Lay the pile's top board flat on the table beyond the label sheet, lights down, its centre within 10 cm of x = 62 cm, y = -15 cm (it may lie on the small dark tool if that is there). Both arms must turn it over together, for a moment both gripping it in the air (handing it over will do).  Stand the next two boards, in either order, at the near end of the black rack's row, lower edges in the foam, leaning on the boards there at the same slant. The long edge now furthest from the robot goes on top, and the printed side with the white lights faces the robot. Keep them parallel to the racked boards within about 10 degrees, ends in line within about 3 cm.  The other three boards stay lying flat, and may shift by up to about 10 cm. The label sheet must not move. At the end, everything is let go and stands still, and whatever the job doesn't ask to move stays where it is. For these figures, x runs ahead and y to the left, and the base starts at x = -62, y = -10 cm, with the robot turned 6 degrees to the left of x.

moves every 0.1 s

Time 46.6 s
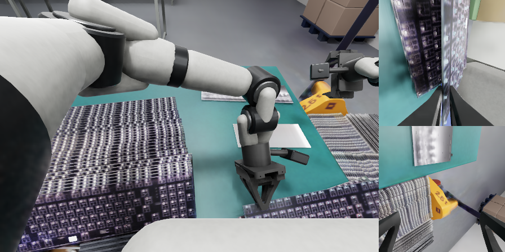C546 R610582382500571571500429571089e608511267 L540601287514573434514432428008e467523306

L494460495509500502492e494456486
L486464503509500501494e488457482
L473471516508498500500
L465474520506498499500
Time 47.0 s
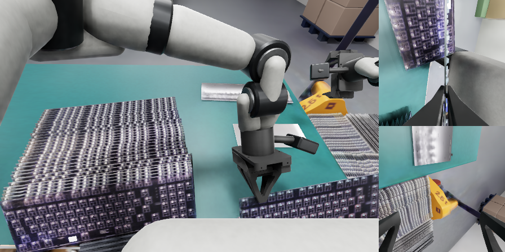C546 R610582382500571571500429571089e608511267 L532588287513580441514440421004e460510300

L455479525504498499500
L450482525504499499496
L447486518504498499496e457481466
L444489510505498500496e461474456
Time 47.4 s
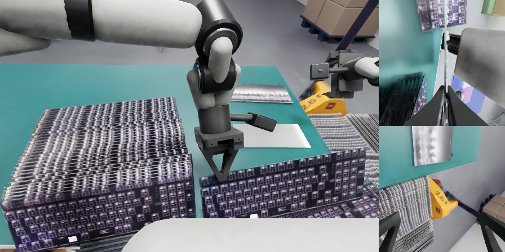C546 R610582382500571571500429571089e608511267 L512583294514583446514444418004e442506289

L440491501507499501496
L438494495508498501496
L435496488507498501496
L435495489508498501496
